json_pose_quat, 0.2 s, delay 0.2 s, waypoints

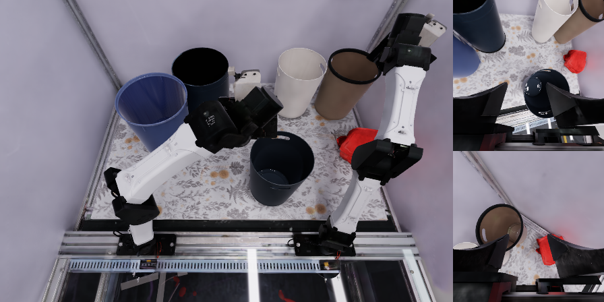R 491 -512 341, 57 -66 -50, -79 -60 -12, 90. L 264 -45 346, 78 -22 -59, -14 -97 18, 90. Camera -123 13 858, 51 2 -86, 1 -100 -2
{"right": {"position": [0.491, -0.512, 0.341], "rotation": [0.177, 0.760, -0.412, 0.470], "gripper": 0.090}, "left": {"position": [0.264, -0.045, 0.346], "rotation": [0.114, 0.890, -0.023, 0.441], "gripper": 0.090}}

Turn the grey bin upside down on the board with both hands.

{"right": {"position": [0.431, -0.472, 0.341], "rotation": [0.058, 0.799, -0.444, 0.401], "gripper": 0.091}, "left": {"position": [0.289, -0.035, 0.321], "rotation": [0.171, 0.922, 0.050, 0.344], "gripper": 0.091}}
